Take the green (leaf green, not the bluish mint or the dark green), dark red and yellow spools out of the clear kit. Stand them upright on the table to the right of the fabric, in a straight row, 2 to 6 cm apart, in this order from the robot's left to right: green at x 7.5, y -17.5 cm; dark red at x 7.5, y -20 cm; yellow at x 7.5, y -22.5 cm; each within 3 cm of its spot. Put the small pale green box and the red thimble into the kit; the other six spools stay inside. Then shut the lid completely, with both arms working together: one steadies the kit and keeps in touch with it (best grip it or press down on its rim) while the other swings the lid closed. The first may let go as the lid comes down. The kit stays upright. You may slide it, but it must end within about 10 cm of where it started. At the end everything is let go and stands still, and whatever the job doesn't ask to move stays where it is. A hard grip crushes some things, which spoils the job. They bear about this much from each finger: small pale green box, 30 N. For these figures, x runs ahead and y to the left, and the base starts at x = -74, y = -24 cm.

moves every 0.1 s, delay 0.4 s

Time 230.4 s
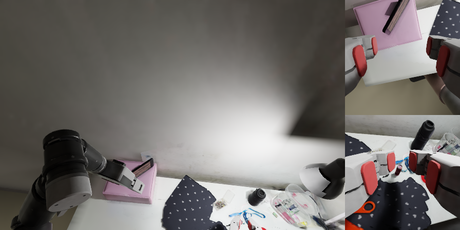C546 R577697287531568566595482474032e601616200 L458666314507598521593501463105e422611268 E500547

B498492479
B498492479
B498492479
B498492479
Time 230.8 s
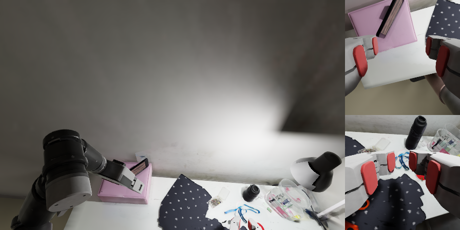C546 R576698288532568566595482473032e599616201 L457667317507598521592501462104e421612271 E500547

B498492478
B498492478
B498492478
B498492479
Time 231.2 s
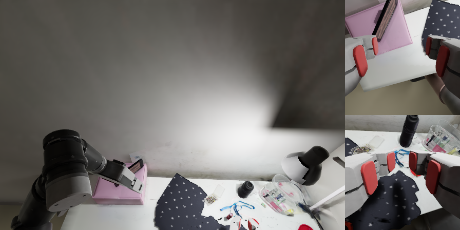C546 R577699288531568566595482474032e600617201 L458667315507598521593501463105e422613269 E500547

B498492479
B498492479
B498492479
B498492479
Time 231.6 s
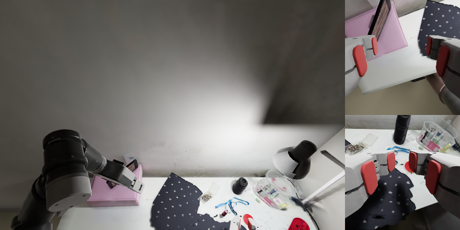C546 R578697285531568566595482474032e601615198 L459665313507598521593501463105e423610267 E500547

B498492479
B497492479
B497492479
B497492479
